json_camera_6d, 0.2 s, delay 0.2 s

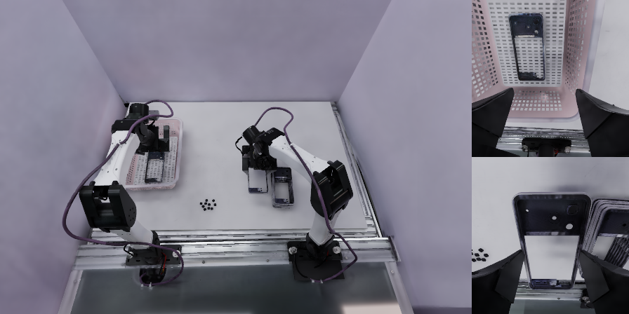R 89 57 968, -3 29 96, 100 0 4, 80. L -320 -24 937, -3 10 99, 100 -5 4, 91. Camera 961, 1 -52 -85
{"right": {"position": [0.089, 0.057, 0.968], "rotation": [-0.014, -0.957, 0.290, 0.999, -0.003, 0.037], "gripper": 0.080}, "left": {"position": [-0.320, -0.024, 0.937], "rotation": [-0.056, -0.994, 0.097, 0.998, -0.052, 0.040], "gripper": 0.091}}

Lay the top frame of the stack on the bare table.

{"right": {"position": [-0.041, 0.038, 1.004], "rotation": [-0.009, -0.959, 0.282, 1.000, -0.004, 0.019], "gripper": 0.066}, "left": {"position": [-0.320, -0.024, 0.937], "rotation": [-0.056, -0.994, 0.098, 0.998, -0.052, 0.040], "gripper": 0.091}}
